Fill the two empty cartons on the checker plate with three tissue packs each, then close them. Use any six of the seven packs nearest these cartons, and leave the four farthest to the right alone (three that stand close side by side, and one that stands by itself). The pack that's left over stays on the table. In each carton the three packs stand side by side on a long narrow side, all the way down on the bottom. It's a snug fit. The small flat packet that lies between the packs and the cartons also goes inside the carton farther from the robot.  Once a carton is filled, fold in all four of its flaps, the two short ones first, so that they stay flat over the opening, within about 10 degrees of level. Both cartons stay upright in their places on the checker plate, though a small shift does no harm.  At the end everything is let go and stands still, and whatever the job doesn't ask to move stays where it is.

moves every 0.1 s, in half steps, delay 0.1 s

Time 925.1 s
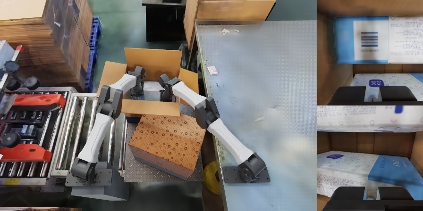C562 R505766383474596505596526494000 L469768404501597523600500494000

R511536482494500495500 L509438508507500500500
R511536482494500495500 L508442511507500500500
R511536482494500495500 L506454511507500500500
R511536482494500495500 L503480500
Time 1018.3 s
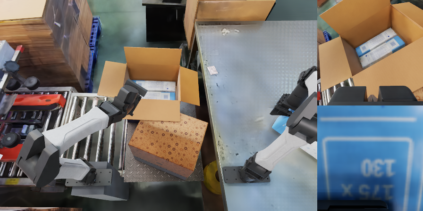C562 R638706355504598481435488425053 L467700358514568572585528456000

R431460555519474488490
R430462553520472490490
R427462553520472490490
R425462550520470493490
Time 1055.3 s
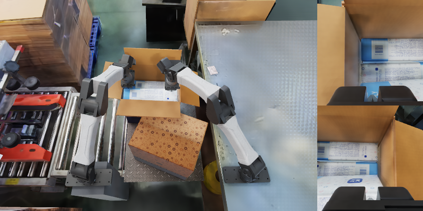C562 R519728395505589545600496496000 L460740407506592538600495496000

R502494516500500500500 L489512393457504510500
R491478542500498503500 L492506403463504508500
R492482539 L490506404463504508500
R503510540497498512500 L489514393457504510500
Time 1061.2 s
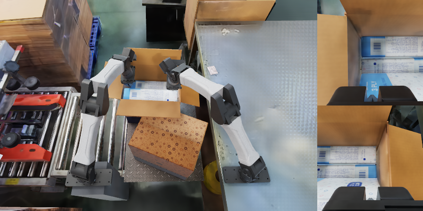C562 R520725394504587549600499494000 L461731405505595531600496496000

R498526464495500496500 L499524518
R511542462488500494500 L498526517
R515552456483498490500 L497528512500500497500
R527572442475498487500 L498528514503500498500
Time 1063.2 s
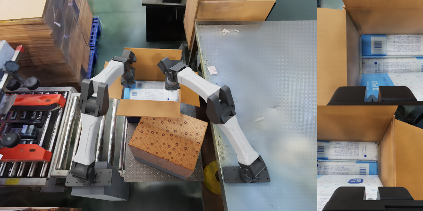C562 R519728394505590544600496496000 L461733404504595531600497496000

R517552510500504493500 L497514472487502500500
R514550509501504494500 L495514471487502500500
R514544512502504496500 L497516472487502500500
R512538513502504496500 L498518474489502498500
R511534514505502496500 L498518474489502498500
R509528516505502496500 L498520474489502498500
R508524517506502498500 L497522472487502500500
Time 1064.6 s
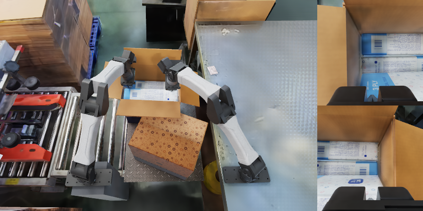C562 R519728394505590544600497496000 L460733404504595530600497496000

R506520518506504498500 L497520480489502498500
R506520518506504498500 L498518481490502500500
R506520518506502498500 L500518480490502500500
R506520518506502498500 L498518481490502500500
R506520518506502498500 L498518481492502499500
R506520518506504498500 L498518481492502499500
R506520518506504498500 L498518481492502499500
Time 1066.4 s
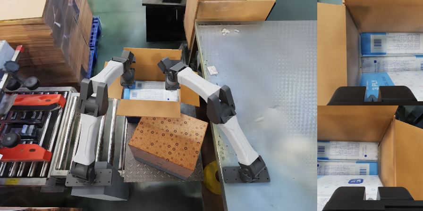C562 R519728394504590544600497496000 L460734403506595529600495496000

R484474492518504507500 L494504532490500503500
R488480481515504504500 L497504545498500501500
R498510471503502498500 L500504550507502500500
R507538467494500492500 L500496553516500501500
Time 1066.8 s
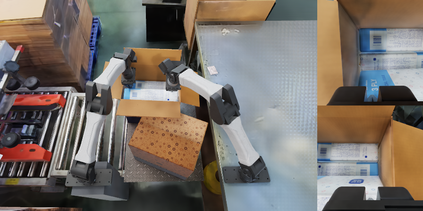C562 R519727393503588548600499495000 L461735404506598519600495496000

R512556463487500490500 L499484556522500499500
R526576448478500484500 L499476558524500499500
R539594433469498479500 L500474560527500499500
R543600427466498478500 L500476560527500499500
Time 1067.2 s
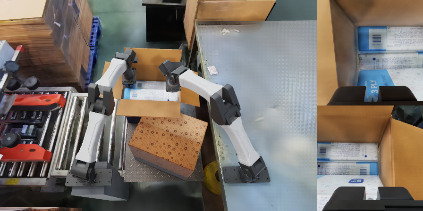C562 R519728393503588548600499495000 L462737404506598516600495496000

R548608434463498475500 L499476561527500499500
R556618438462500473500 L499476561527500499500
R556616448461498472500 L499476561527500499500
R553618457459498473500 L499476561527500499500
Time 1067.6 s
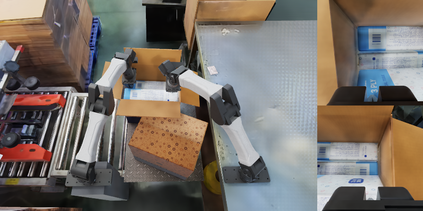C562 R519728393504588548600498495000 L462737404506598516600495496000

R554618469461498475500 L499476561527500499500
R553618477465500477500 L499480558526500501500
R550620480469500479500 L499486551524498502500
R547620479471500479500 L499492546521498501500
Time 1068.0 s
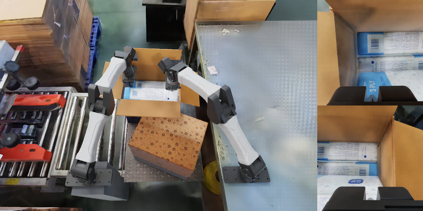C562 R519728396505589545600497496000 L463733408508597522600493495000

R542620473473500481500 L499500526513498500500
R540618467474502479500 L499504508507498502500
R541618464474502479500 L497506490502498503500
R542616466474502479500 L495498474495498504500
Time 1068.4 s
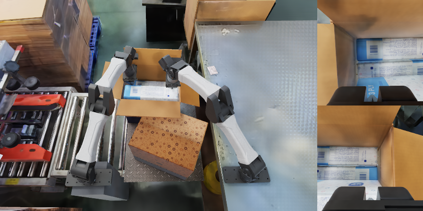C562 R520728399504589546600498495000 L463736410508596526600493494000

R543616470476502478500 L494490462494498505500
R544616472477502480500 L492490456491498504500
R544616472477502480500 L492490453491498504500
R545616473477502480500 L491490454491498504500
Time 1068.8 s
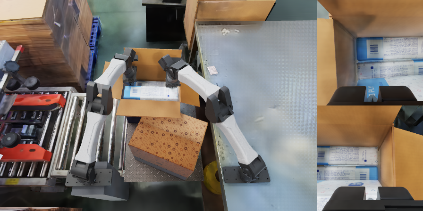C562 R519728399504589545600498495000 L463736408509596527600493494000

R543616475477502480500 L491490452489498506500
R542616476477502480500 L487490447489498506500
R539614478480502480500 L487490450488498507500
R536610481482502483500 L484490449485498506500
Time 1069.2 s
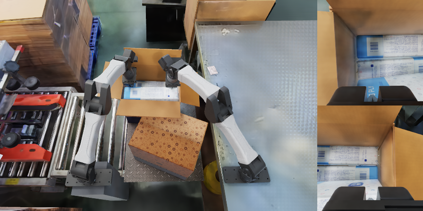C562 R519728399504589545600498496000 L463736406509596527600493494000

R529592485489502486500 L485492454485498506500
R523580490492502489500 L485492454483498508500
R520568493494502489500 L485492451483498508500
R518568494494502489500 L487492452483498508500
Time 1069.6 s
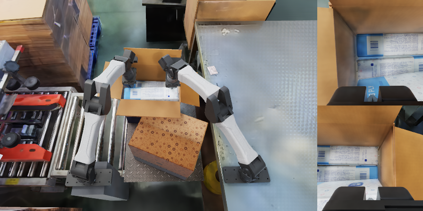C562 R519728399504589545600498496000 L463736406509596527600493494000

R516560495496502491500 L487494452483498508500
R515552496498502491500 L486494455483498508500
R514548499498502491500 L486494455485498506500
R513542500500502493500 L487496457485498506500
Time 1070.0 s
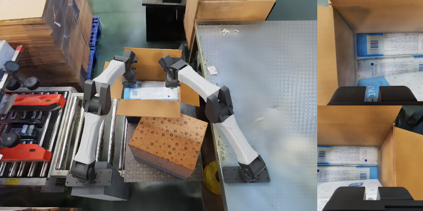C562 R519728399504589545600498496000 L462736405509596526600493494000

R512538503500502493500 L487496460486498508500
R511532504502502493500 L487496460486498508500
R509526506504502495500 L487498460486498508500
R509528506504502495500 L488498461488498507500
R509528506502502493500 L488498461488498507500
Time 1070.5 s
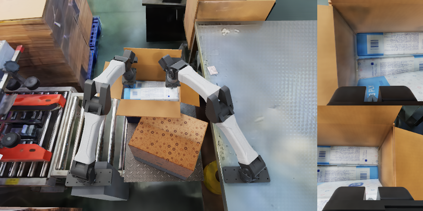C562 R519727399503589546600498496000 L462736405508596526600493494000

R509528506502502493500 L487498462488498507500
R509528506502502493500 L486496465488498507500
R510528507502502493500 L487496467488498507500
R512528506502502493500 L489498468486498505500
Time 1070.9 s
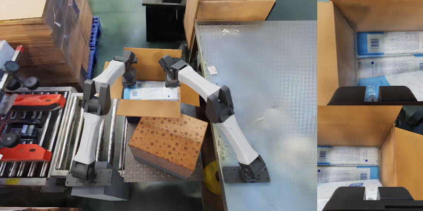C562 R519727399503589546600499496000 L462736404508596526600493494000

R512528506502502493500 L489498468486498505500
R512528506501502494500 L489496468486498505500
R511528504501502494500 L489496468486498505500
R511528504501502494500 L489498468486498505500
R511528504501502494500 L489498468488498507500
R512528506501502494500 L489498468486500505500
R511528504501502494500 L489498468486500505500
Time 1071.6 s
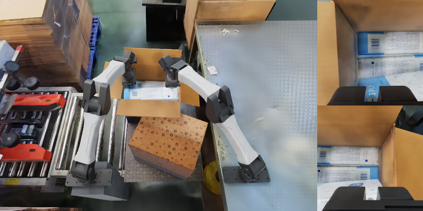C562 R519727399503589546600499496000 L462736404508596526600493495000

R511528504501502494500 L490496470486500505500
R511528504501502494500 L490496470486500505500
R512530506501502494500 L490506467495500506500
R512532506500502493500 L492516463500500507500
R509526506502502493500 L487532440494500509500
R506520508504504495500 L481546412481502512500
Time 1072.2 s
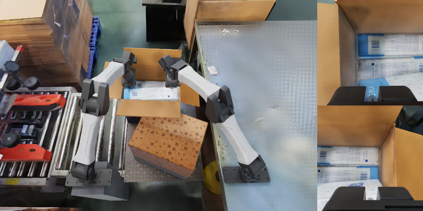C562 R519727399503589546600499496000 L462736405508595531600493496000

R504520509505504496500 L479552403471502512500
R504510499504502495500 L477554397461504512500
R504500492502502493500 L475556388452504513500
R496490501502500496500 L475556388452504513500
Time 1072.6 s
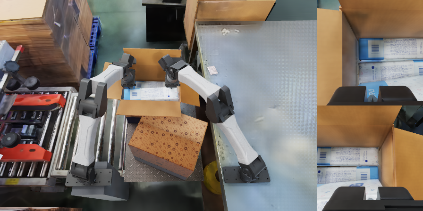C562 R519727399503589546600499496000 L462736404508592538600493496000

R490482513502498499500 L475556388452504513500
R489494541504498512500 L477556390452504513500
R493520558503498523500 L478556391452504513500
R503558530492498513500 L476556393452504513500
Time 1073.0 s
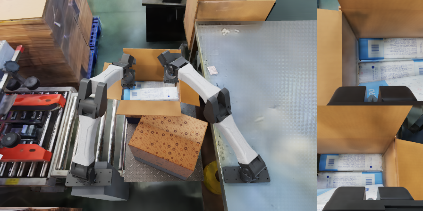C562 R515722403498586550600505496000 L462736404508592538600493496000

R504576522494502505500 L476556393452504513500
R494570505496500498500 L476556393452504513500
R486554491496498498500 L476556393452504513500
R476528485 L478556391452504513500
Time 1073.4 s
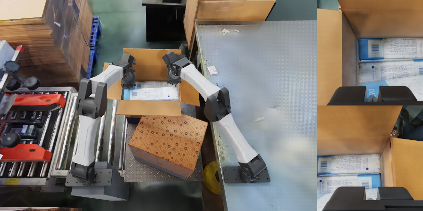C562 R520730407498589546600506493000 L462736404508592538600493496000

R474518479497496500500 L476556393452504513500
R473510475 L476556393452504513500
R471500475497496500500 L476556393452504513500
R467502467496496501500 L476556393452504513500
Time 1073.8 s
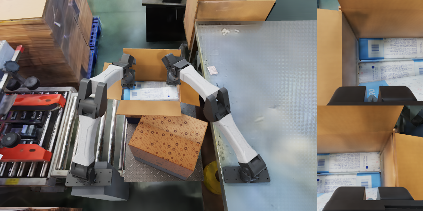C562 R519733406498589545600505494000 L462736404508592538600493496000

R464500462494496502500 L477556394452504513500
R464506452490494500500 L478556391452504513500
R465510444489494498500 L477556394452504513500
R468512434486494498500 L477556394452504513500
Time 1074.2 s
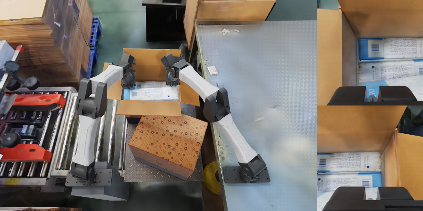C562 R518732405498589546600505494000 L462736404508592538600493496000

R473514425483494498500 L477556394452504513500
R474516429482492499500 L477556394452504513500
R476516435482492499500 L476556395452504513500
R475514451487494500500 L479544416463504511500
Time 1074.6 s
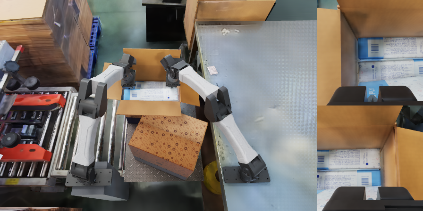C562 R519733403499590544600504494000 L462736404508592537600493496000

R476514458490496500500 L482534433469504509500
R477512463490496500500 L485526446476502508500
R476512465493496500500 L486522455480502507500
R476510468493496500500 L488516464482502506500
R477510470494496502500 L488512471486502505500
R477508473 L489510476489502506500
R478508474496498501500 L491506482491502504500
R477506477 L492504486492502503500
R476506478 L493500490495502504500
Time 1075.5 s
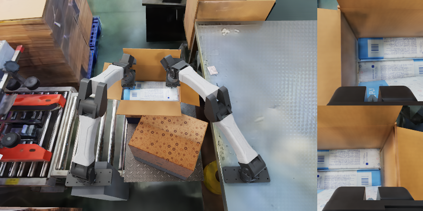C562 R519733403499590544600504494000 L462736404508592537600493496000

R477504480498498501500 L496498495498502504500
R477506480 L496496495
R480510480 L495496496
R480510480 L493498498
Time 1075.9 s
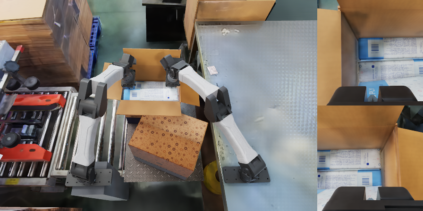C562 R518732403499589545600504494000 L462736404507592538600494496000

R480508480 L495498496
R480510480 L495496496
R481508482 L495498496
R484508482 L495498496
R484506482 L495496496
R484506485 L495498496
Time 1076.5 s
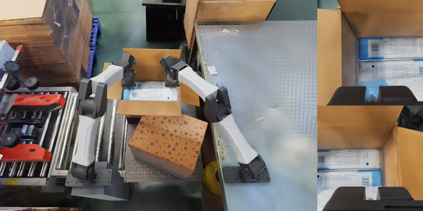C562 R518733402500589545600503494000 L462735404507592537600494496000

R486504488 L495500496
R496502498
R504502502
R505502504
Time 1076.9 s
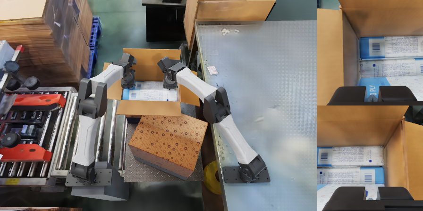C562 R515733400499590545600504495000 L461735403506593537600495496000

R505502504
R505502504
R506502505
R508502504
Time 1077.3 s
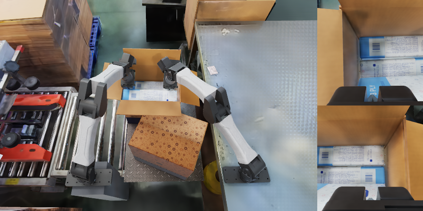C562 R515733400498590544600504495000 L461735403506593536600495495000

R506500505
R506500505
R506500505
R506500505
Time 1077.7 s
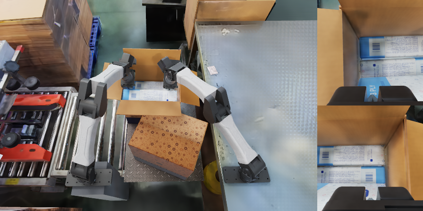C562 R515733400498590544600505495000 L461735403506593536600495495000

R509476521509500498500 L494500489487498500500
R510450540516500498500 L487498477476498501500
R510446543519500498500 L488502471473498501500
R518440514521500491500 L495512496474498499500
